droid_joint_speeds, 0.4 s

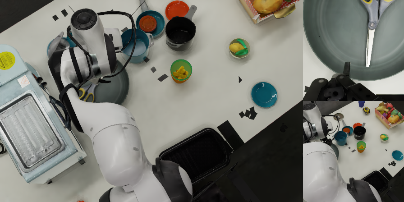R joints -1 53 -20 -63 18 114 49, 753 -163 123, 1 1 -100, 93 37 2, 78. Camera 315 -61 1281, 19 -14 -97, -60 -80 0

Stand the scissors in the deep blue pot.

[-0.01, 0.05, 0.07, 0.07, 0.05, -0.15, 0.08, 0.11]
